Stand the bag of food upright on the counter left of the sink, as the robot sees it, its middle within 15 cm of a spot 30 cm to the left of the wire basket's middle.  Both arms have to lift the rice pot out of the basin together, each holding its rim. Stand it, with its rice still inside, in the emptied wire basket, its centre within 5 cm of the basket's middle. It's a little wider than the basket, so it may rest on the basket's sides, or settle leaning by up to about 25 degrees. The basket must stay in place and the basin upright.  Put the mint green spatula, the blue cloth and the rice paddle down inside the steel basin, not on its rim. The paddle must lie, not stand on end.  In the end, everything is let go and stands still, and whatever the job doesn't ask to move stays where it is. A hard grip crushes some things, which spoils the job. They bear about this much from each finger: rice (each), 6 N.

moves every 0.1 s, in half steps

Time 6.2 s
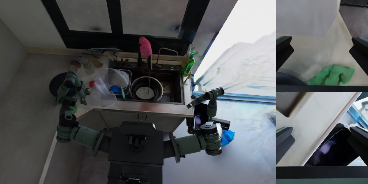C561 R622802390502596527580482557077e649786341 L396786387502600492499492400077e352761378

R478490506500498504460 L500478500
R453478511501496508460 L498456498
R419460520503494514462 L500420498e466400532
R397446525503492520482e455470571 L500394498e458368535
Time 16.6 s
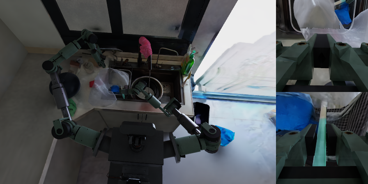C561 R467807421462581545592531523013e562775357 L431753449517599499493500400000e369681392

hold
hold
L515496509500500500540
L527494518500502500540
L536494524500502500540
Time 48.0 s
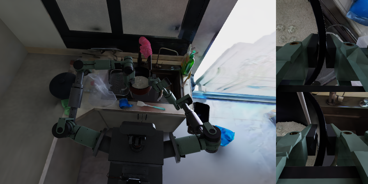C561 R532771435502570571600499498012e580770369 L482772414500600502425501434009e408688399

R394498499 L396500499
R391498512502496504490 L398500503502496502492
R393498523504490504490 L402498507502490504492
R397500549505478508490 L419496516502478506492
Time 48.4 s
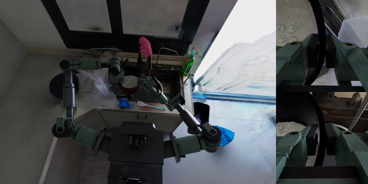C561 R510772439496569572600501504012e567767367 L462772414497600503429500429009e389687399

R401504573505470510490e488494497 L431498523503470508492
R406506593505462512490e502494506 L446496532505462510492
R407506601503458512490 L456496537505458510492
R416520594503462518490 L466506536505462516492
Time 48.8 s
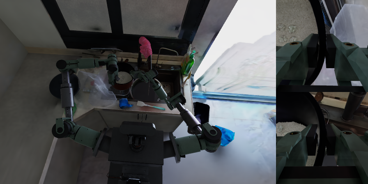C561 R490774458470566569594508533012e569767368 L450772421489599504452498412009e387686398

R422532584506466524490 L472514534506466522492
R457556547504482532490 L489530519506480528492
R489572515504496536490 L502540506504494534492
R500568500502500526490 L508542497502500526492
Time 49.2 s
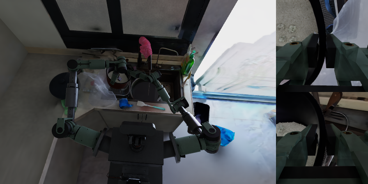C561 R482787466450555567586525544012e575775364 L448778424469595505464493407009e401687399

R502556498499500516490 L508536495501500516492
R502536498501500508490 L504528496500500506492
R504524496 L504522496
R502510498 L502512498
